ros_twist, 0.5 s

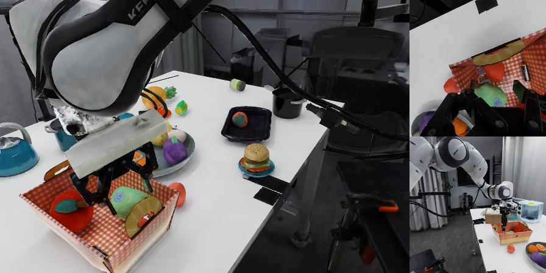R 657 26 105, -17 -7 -98, 71 68 -17, 70. Camera 464 398 458, 12 -86 -49, -99 -13 -3

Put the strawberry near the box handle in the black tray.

twist: {linear: {x: 0.004, y: 0.018, z: -0.015}, angular: {x: 0.00, y: -0.01, z: 0.01}}
gripper: {position: 0.070}
